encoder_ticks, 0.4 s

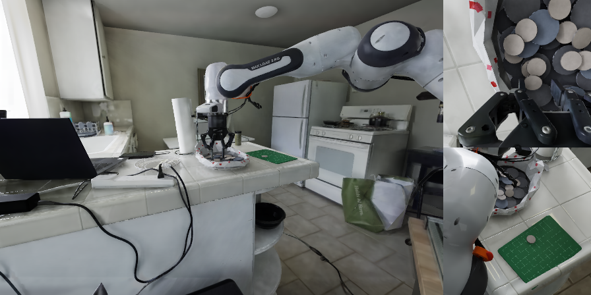R joints -6 45 29 -67 -21 107 -121, 735 159 46, 1 0 -100, -62 -78 -1, 42. Camera 230 694 237, 65 -73 -21, -75 -67 -2
1975,2561,2382,1290,1804,3266,676,42

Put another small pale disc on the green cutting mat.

1980,2572,2385,1294,1796,3266,658,41
